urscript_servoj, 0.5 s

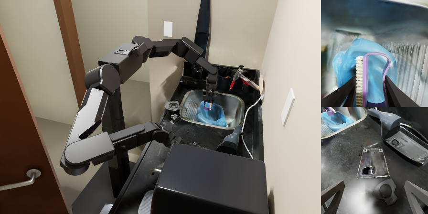R joints -29 64 51 -125 -60 0 38, 459 -169 200, 46 61 -64, 80 -60 0, 99. L joints 65 -61 -93 66 28 -61 -5, 511 408 53, 3 -35 -94, -99 -14 2, 45. Torso joints 0. Base. Camera 689 -983 959, -29 77 -56, 93 36 0
servoj([-0.5057, 1.1188, 0.8940, -2.1898, -1.0555, -0.0052, 0.6698]) # right
rq_move(3) # right
servoj([1.1402, -1.0586, -1.6258, 1.1517, 0.4852, -1.0579, -0.0895]) # left
rq_move(141) # left
set_torso([0.000])
set_base([0.000, 0.000, 0.0000])

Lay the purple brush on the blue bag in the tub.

rq_move(1) # right
servoj([1.1526, -0.9982, -1.6331, 0.9537, 0.1803, -1.1105, 0.2684]) # left
rq_move(157) # left
set_base([0.000, 0.000, 0.0002])
